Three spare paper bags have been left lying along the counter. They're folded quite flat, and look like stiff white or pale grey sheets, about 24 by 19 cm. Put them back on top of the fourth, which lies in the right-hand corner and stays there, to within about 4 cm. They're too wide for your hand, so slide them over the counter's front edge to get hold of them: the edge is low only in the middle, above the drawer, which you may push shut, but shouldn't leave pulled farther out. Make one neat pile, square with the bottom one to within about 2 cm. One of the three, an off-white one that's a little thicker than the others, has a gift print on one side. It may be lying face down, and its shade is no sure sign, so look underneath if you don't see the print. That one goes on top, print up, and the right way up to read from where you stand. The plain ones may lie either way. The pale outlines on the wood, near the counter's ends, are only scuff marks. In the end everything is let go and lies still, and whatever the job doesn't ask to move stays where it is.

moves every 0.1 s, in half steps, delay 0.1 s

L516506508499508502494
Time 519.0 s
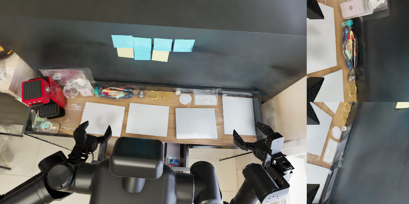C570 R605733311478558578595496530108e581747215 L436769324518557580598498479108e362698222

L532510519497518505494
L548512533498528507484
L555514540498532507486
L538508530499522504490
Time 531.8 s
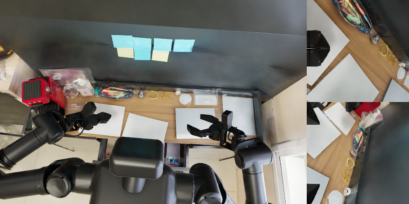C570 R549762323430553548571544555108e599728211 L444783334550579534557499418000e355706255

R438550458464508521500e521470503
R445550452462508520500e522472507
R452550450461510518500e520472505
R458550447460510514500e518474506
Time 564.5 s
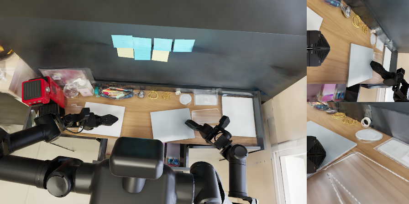C570 R554803332443563553547578458000e589744219 L455785331584550519523499403000e357699274

R473504482500490500500
R471504483498490500500
R471504483498490500500
R471506483500490498500
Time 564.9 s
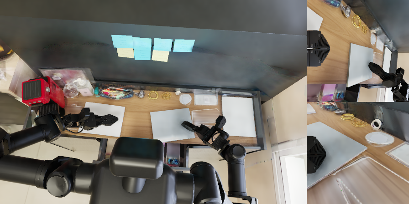C570 R549803329440563550549578461000e589744219 L455785331584550519523499403000e357699274

R471506484500490498500
R471504483500490500500
R473506482498490500500
R473506482498490500500
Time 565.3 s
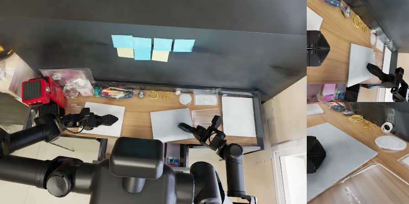C570 R543803327437562546551578464000e589744220 L455785331584550519523499403000e357699274

R471506483500490500500
R471506483500490500500
R471506483498490500500
R470506481498490500500
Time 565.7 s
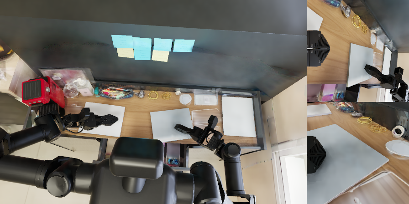C570 R538803324434562542553579468000e589745220 L455785331584550519523499403000e357699274

R470506481500490498500
R473506482500490498500
R473506482498490500500
R473506482498490500500
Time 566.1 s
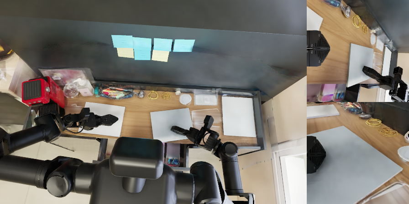C570 R532803322431561538554579472000e589745221 L455785331584550519523499403000e357699274

R473506482500490498500
R475506484500490498500
R485506489498494499500
R497506495
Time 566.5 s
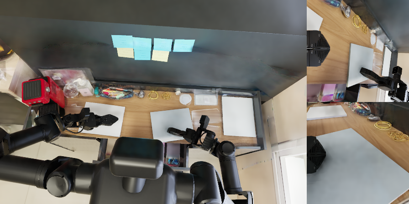C570 R527803319429561534556579475000e589745222 L455785331584550519523499403000e357699274

R507486496
R513466495
R516456473502490500514
R518458450502480501511
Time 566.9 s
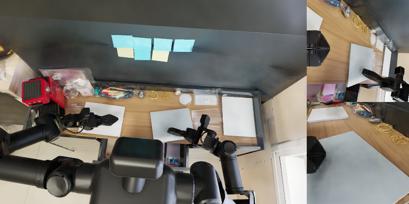C570 R528798318428562532557579475000e591744222 L455785331584550519523499403000e357699274

R515474453500482500524
R512488466500488498518
R505492470500490500512
R505492472500490502505
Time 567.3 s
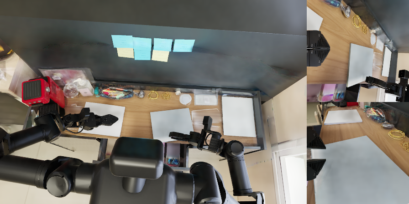C570 R530793309425561524559579482022e596739221 L455785331584550519523499403000e357699274

R505494470500488500500
R507496471500490500500
R506498482500494500500
R506500484500494500513e516482500
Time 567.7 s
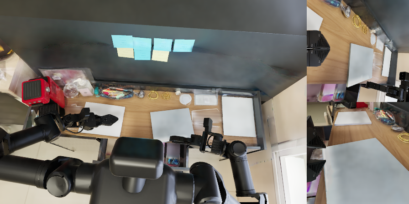C570 R530792304423561519559579487024e598737220 L455785331584550519523499403000e357699274

R505502480500492500513e519480501
R507504478500492498510
R503502479500492500500
R504502483500494500500
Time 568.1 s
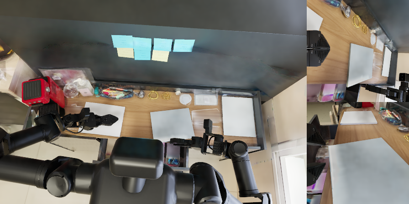C570 R531792300422561515560580490036e600734220 L455785331584550519523499403000e357699274

R505502486500494500500e517480502
R505502486e521476501
R504504484500494498500
R501502489
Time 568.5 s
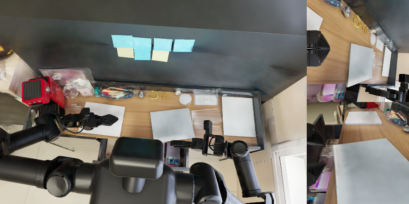C570 R532793297421561512560580492037e602732220 L455785331584550519523499403000e357699274

R501504496
R500508498
R500508500e511486503
R500508500e514484505
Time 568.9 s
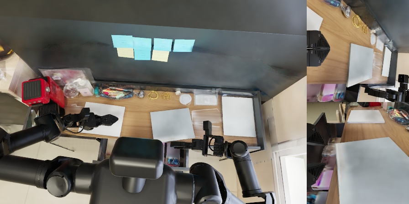C570 R532794297421561511560580493037e603731220 L455785331584550519523499403000e357699274

R503510495
R499506496
R500506500
R502506500
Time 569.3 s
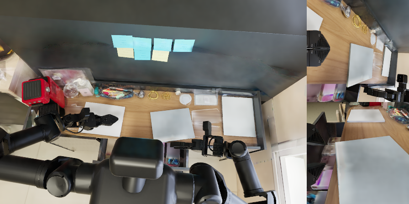C570 R532795296421561511560579493037e604730221 L455785331584550519523499403000e357699274

R502506501
R500506502e507492502
R500504500e507492502
R503506495
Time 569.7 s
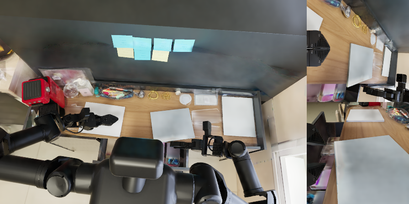C570 R532796297421561511560580493037e604729221 L455785331584550519523499403000e357699274

R501506498
R500506498
R500506500
R500504500
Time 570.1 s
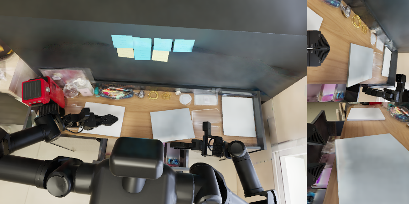C570 R532797296421561511561579493037e605729221 L455785331584550519523499403000e357699274

R500504502
hold
hold
hold
